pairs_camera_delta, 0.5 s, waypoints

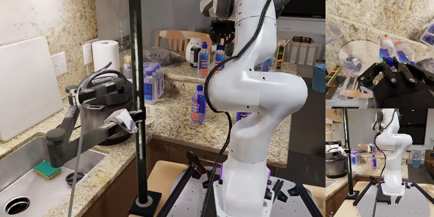R 308 -322 1552, 4 73 68, -99 -5 11, 29. Camera 823, 0 -90 -43

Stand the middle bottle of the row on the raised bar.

position x=+1 y=+1 z=-2 rotation rx=+0.0 ry=-0.1 rz=+0.3 grip=+40
